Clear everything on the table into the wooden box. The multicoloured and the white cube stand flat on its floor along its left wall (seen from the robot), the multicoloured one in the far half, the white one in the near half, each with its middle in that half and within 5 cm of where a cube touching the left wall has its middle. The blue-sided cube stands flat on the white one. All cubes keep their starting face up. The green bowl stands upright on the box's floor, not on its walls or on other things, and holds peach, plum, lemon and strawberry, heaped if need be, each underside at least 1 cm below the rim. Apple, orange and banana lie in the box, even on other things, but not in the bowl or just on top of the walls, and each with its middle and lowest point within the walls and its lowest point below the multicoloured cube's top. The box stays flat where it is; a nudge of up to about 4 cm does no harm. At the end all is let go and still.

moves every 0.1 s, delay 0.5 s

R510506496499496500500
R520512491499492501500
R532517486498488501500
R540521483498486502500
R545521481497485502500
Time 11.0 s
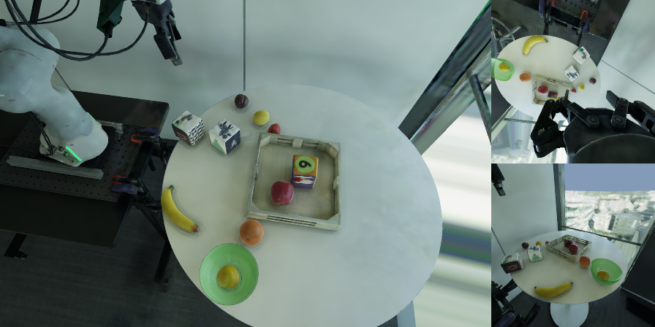C558 R457625408521597508486495599088e323555398

R547521481497485502500
R548520482497484502500
R548520482496484501500
R548520481496484501500
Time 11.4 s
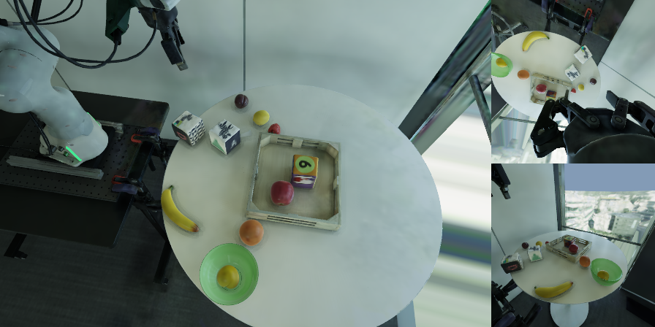C558 R461629406520598508480496598088e327553398

R548520481496484501500
R548520481496484501500
R549520480496484501500
R549520481496484501500
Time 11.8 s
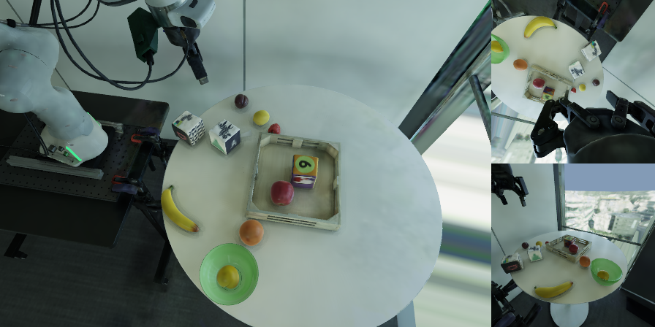C558 R472636401517598509466497594088e342548396

R549521481497484501500
R549521481497484501500
R549521482498484501500
R550521483498484501500
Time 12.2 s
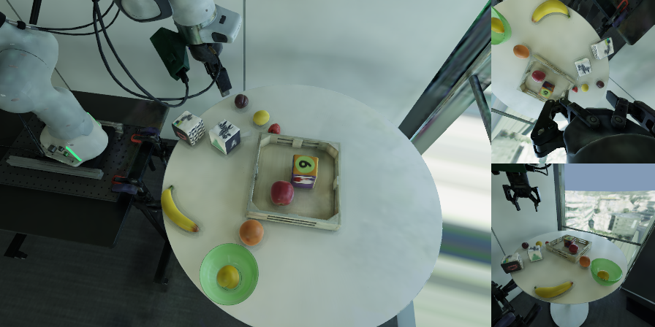C558 R483642396514599509453499588088e358545396

R550521484498484501500
R550521484499484501500
R549521483499484501500
R548521482499484502500
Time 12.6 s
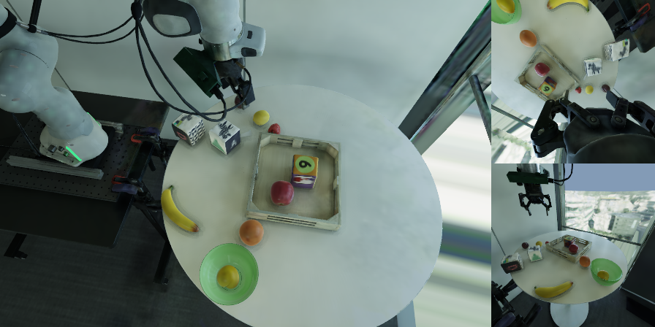C558 R494649390511599507440501580088e373546396

R547521481499485502500
R546521482499485503500
R545521482499485503500
R544523483500484503500
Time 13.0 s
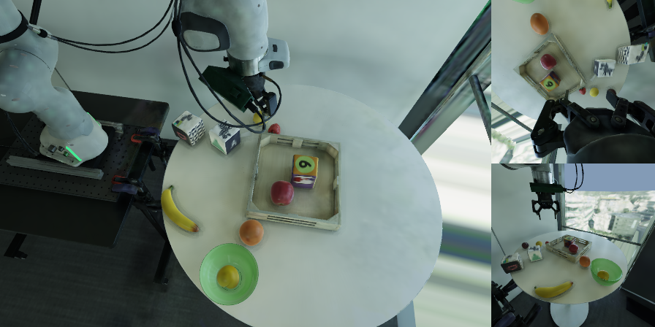C558 R506656386509599506428502569088e388550396

R543524484500484503500
R542526485500484503500
R542528486500484503500
R540530487500484503500
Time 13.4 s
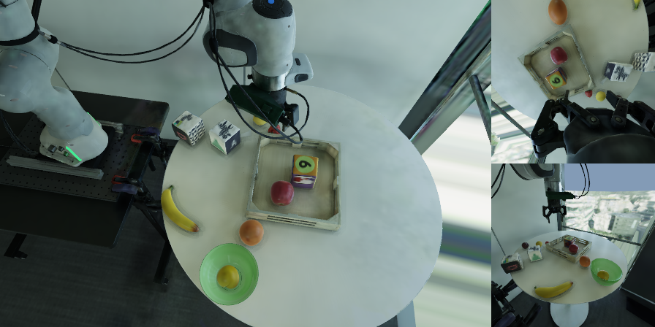C558 R518662380507600504418504558088e402556396

R538530487500484503500
R529522490500488503500
R525520491500490502500
R522517492500490502500
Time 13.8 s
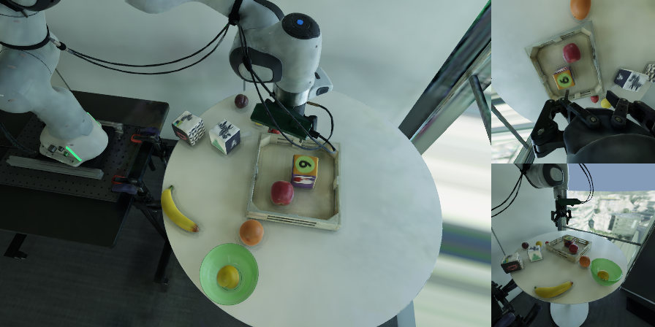C558 R529670375505600502411503545088e414565394

R519515492499490502500
R516513492499492502500
R514512492499493502500
R511510493500494502500
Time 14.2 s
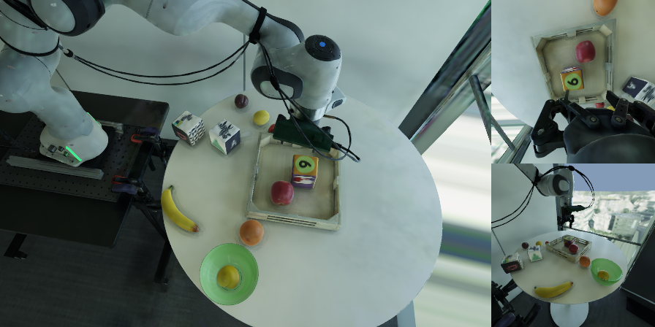C558 R538679372503600502405502532088e424575392

R509508494500494502500
R508507494500495502500
R507506495500495502500
R507506495500495502500
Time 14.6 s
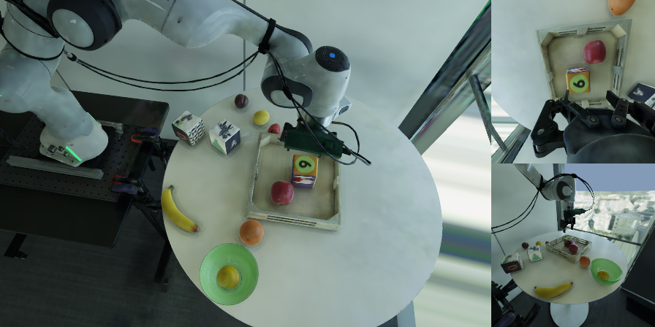C558 R543684370502600501403502525088e429581391

R506505495500495502500
R504503496500496501500
R503501496
R502499497
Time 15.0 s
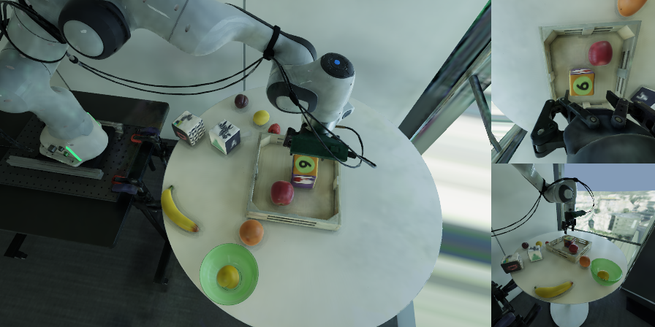C558 R545687369501600500402501521088e432585390

R501498497
R501498497
R500498497
R500499497
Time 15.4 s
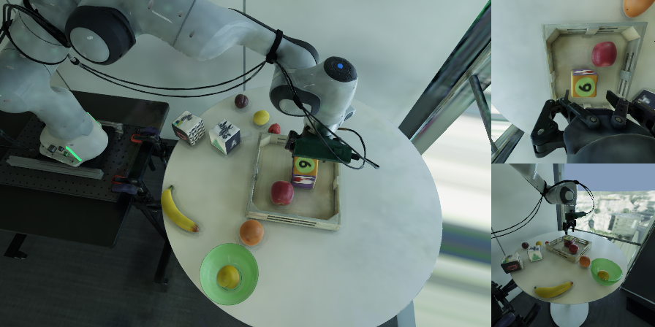C558 R547689369501600500402501518088e433588390

hold
hold
hold
hold
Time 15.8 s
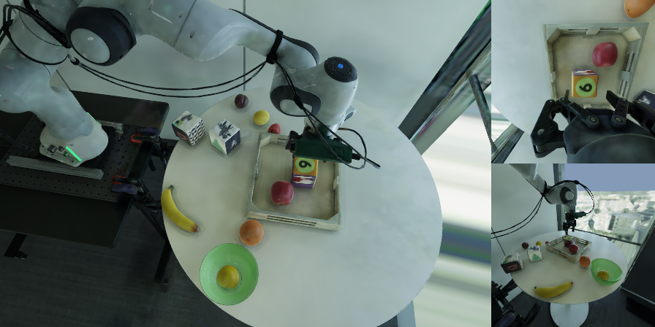C558 R547689368501600500402501518088e433588390

hold
hold
hold
hold
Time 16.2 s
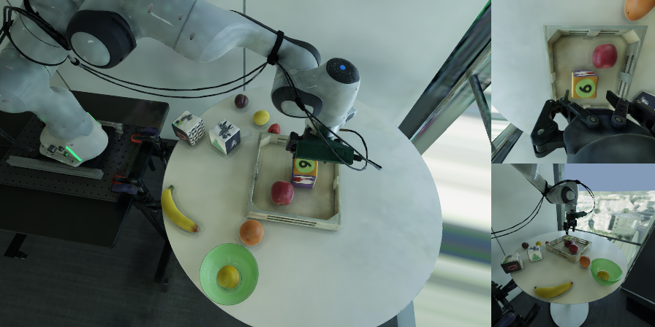C558 R547689368500600500401500517088e433589389

R501508503
R503517505499499501500
R504528505
R505533505
R506528503
R507524501
R509519500499500497500
R509517500499500496500
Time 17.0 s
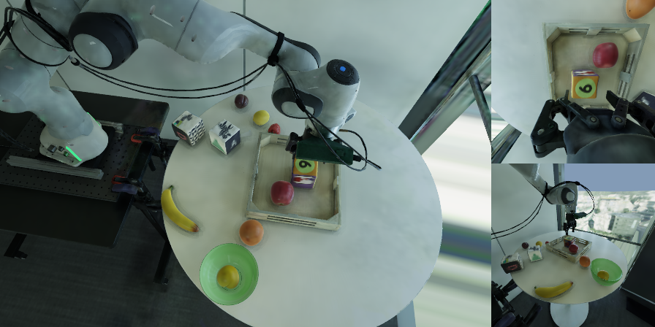C558 R547691368499600501401499516088e434590389

R509515500499500496500
R508512500499500497500
R506511500499500497500
R505510500499500497500
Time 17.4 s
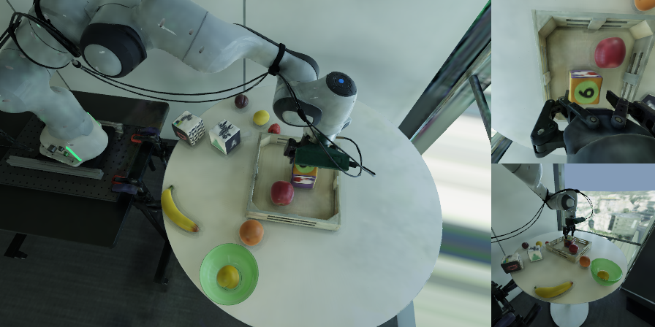C558 R546700369497600501401496515088e436595389

R504510500499500497500
R503511500499500497500
R503509500499500497500
R503506500499500497500
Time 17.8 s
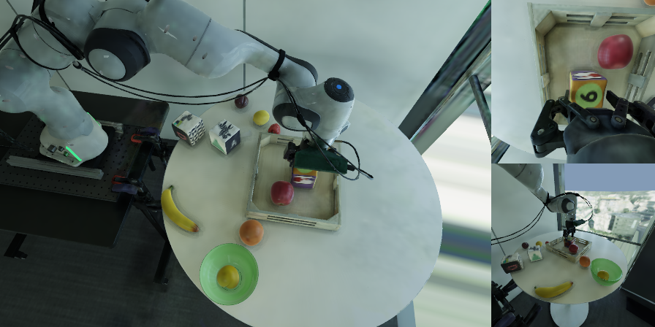C558 R546704370497600501401497515088e437597389

R503503500499501497500
R503502500499501497500
R503502500499501497500
R503502501499501497460
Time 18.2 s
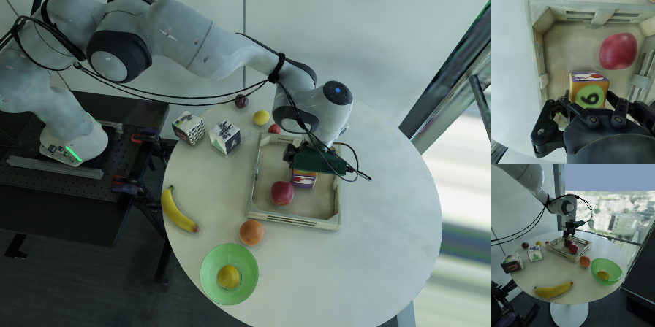C558 R546706370497600500401497515088e437598389

R501502501500501498460
R499501501500500499460
R498500501500500499460
R498499501500500500460
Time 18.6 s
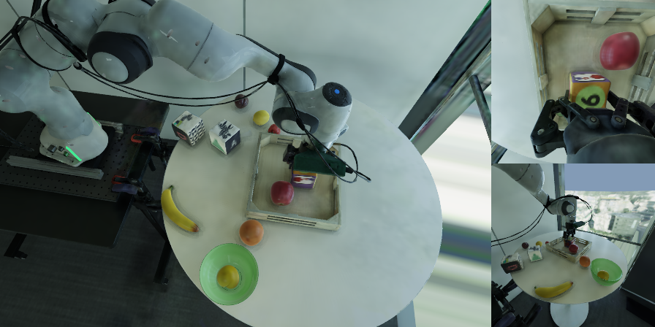C558 R547707369497600500401497515088e438599389

R497499501500500500460
R497498501500500500460
R497498501
R497498501
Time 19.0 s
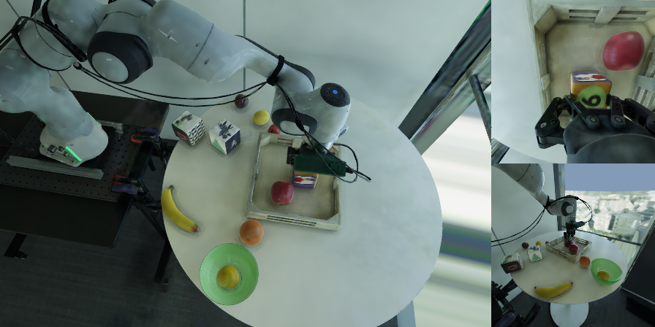C558 R548708369499600500401500515068e438599389

R498498501
hold
hold
hold
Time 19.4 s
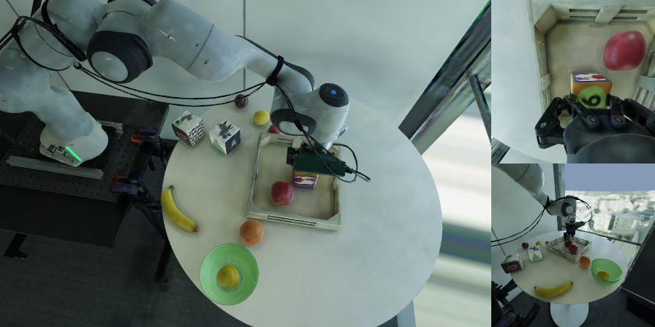C558 R548708369500600500401500515068e437598389

hold
hold
R504489503
R507479506
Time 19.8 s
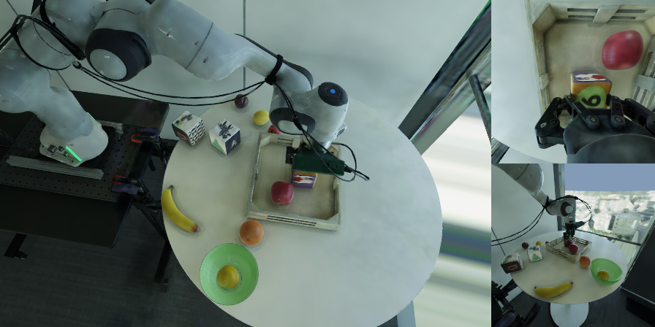C558 R547708370500600500401500515068e437597389

R515477516
R522478524500501501490
R526485529
R529493529
R526501520
R523512514
R520518509
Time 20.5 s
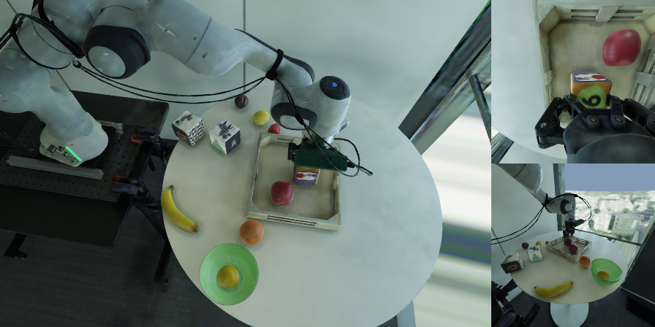C558 R549703372501600500401501515068e437597390

R518519508
R516516506
R511515504
R507514502
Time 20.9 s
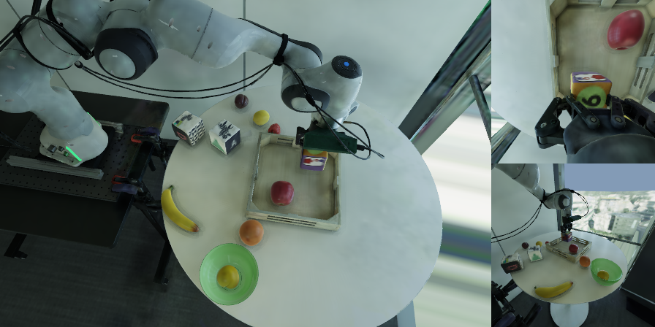C558 R555698381501600500401501515068e439601393

R503513500
R501513500
R500512500
R501512500
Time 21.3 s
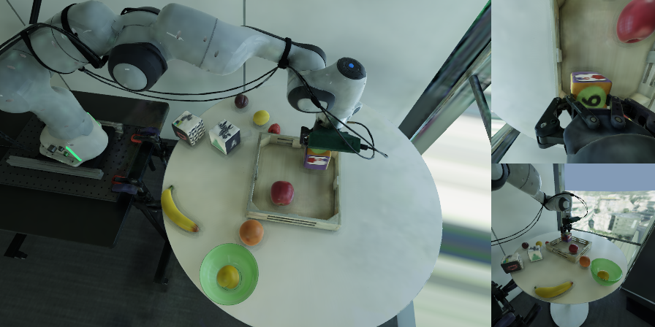C558 R559702384501600500401500516068e441609393

R501510500
R502508500
R503507500
R503506500
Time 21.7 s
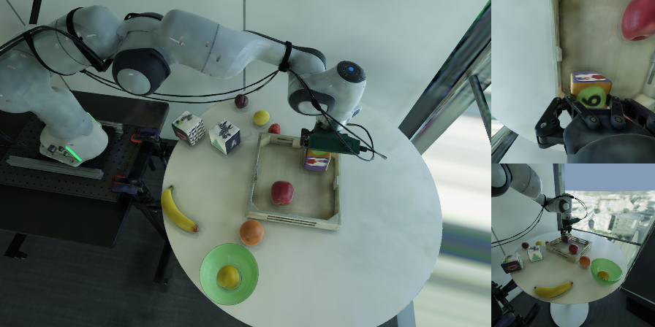C558 R559705384500600500401500516068e442612394

R503506500
R503506500
R504504500
R504502499
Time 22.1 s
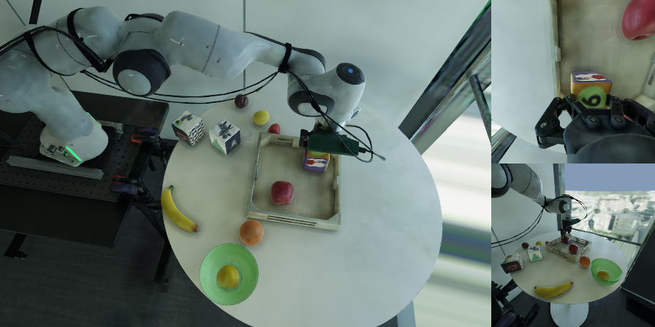C558 R559706384499600500401499516068e442613394

R503500499
hold
hold
hold
hold
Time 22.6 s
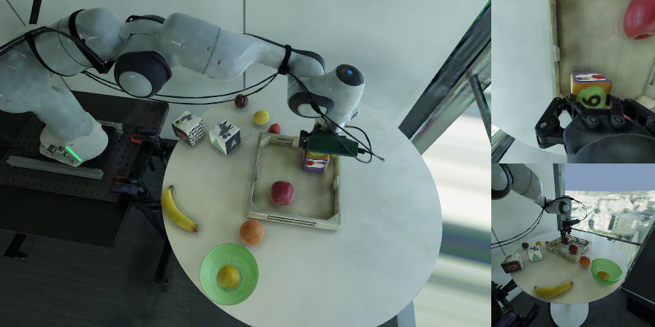C558 R559707384499600500401499516068e442614394

hold
hold
hold
hold
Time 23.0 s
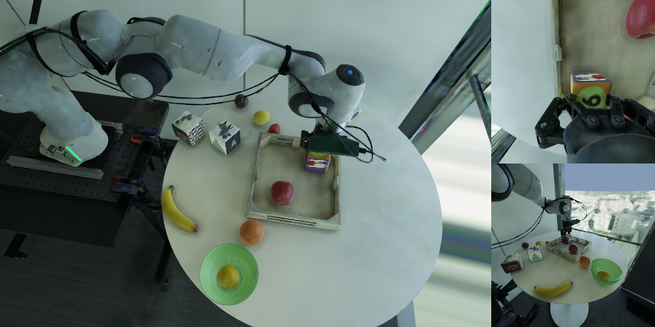C558 R560708384500600499401500516068e442615394

hold
R499500501500501501520
R499499501500500501520
R499499501500500501520
R499499500500500500512
R499485500
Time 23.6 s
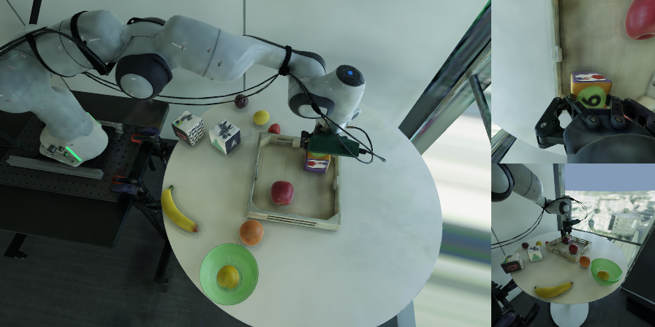C558 R560708384500600500401500516068e442615393

R499471500
R496455499500501500500
R492443498500502501500
R481448495500510501500
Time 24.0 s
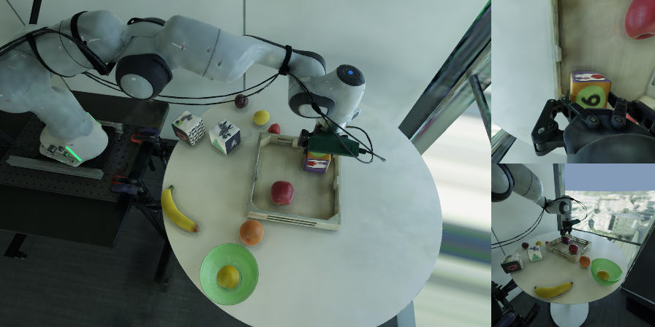C558 R559707384500600500401500516086e442615393

R471459492501518502500
R456476487501523502475
R447488484501525502475
R442495483501526501478
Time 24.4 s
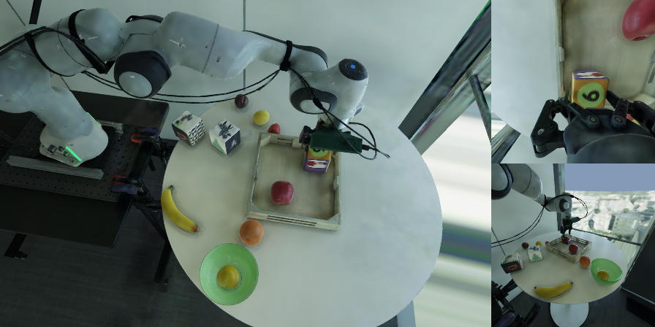C558 R561701384501600500401501516088e442612393

R438497484501527500488
R436496485501527500500
R435495486501527499500
R435494487501527498500
